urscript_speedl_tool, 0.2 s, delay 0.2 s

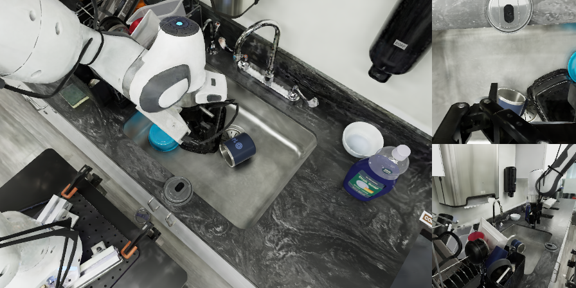R -67 748 401, 0 99 -12, -73 8 68, 79. Camera 899, 0 89 45, 100 0 0

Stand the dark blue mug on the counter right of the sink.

speedl(in_tool([-0.189, -0.022, 0.165, -0.11, -0.10, 0.24]), a=5)
rq_move(5)
